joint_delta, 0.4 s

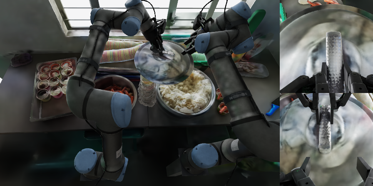R joints -82 -86 -87 -79 121 -58, 518 -230 466, 20 54 -82, 94 -34 0, 76. L joints -104 -111 -58 -104 56 96, 542 -117 422, -18 -53 -83, -94 33 -1, 29. Camera -130 47 1081, 51 -3 -86, -4 -100 1

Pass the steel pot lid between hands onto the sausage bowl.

R394507562367528379512 L622624352470504596471
